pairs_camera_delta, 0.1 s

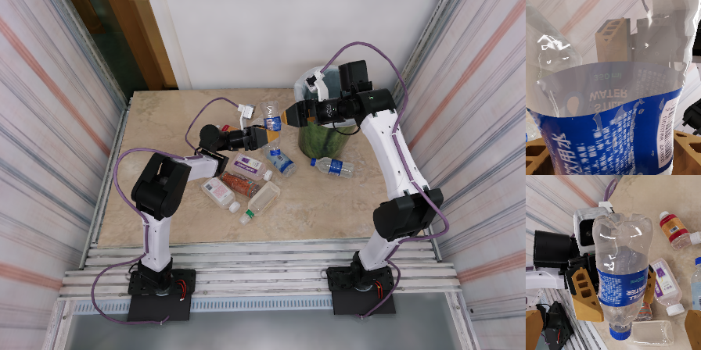R 85 -159 804, -82 4 57, 55 -22 80, 92. L 38 -119 863, 98 -11 -17, -15 22 -96, 55. Camera 969, 0 -49 -87

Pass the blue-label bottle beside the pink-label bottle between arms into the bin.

R: position x=-1 y=-5 z=+5 rotation rx=+2.1 ry=+0.6 rz=+0.2 grip=+1 | L: position x=+0 y=+0 z=+0 rotation rx=-0.1 ry=+0.0 rz=+0.0 grip=-40
